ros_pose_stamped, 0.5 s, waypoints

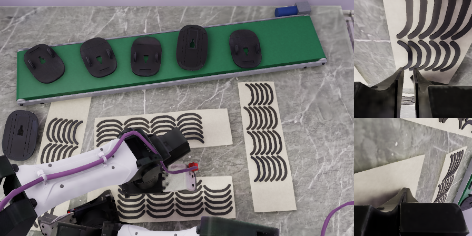R 159 151 14, 62 34 -71, 69 18 70, 0. L 180 86 36, 0 0 -100, -100 -8 0, 14. Camera 2 -5 863, 39 -1 -92, 3 -100 2
right_pose: {position: {x: 0.1592, y: 0.1511, z: 0.0144}, orientation: {x: 0.539, y: 0.750, z: 0.346, w: 0.164}}
right_gripper: {position: 0.0000}
left_pose: {position: {x: 0.1803, y: 0.0864, z: 0.0363}, orientation: {x: -0.735, y: 0.679, z: -0.001, w: 0.001}}
left_gripper: {position: 0.0140}

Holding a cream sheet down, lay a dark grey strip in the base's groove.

right_pose: {position: {x: 0.1584, y: 0.1472, z: 0.0054}, orientation: {x: 0.543, y: 0.755, z: 0.333, w: 0.159}}
left_pose: {position: {x: 0.1844, y: 0.0812, z: 0.0232}, orientation: {x: -0.729, y: 0.684, z: -0.003, w: 0.000}}
left_gripper: {position: 0.0136}
